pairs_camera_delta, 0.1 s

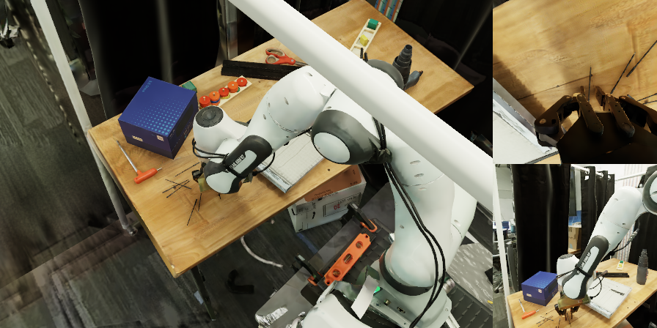R -88 62 1409, 1 53 85, -97 21 -13, 22. Camera 1234, -1 -54 -84

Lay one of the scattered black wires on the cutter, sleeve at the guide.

position x=+0 y=+0 z=+0 grip=-22
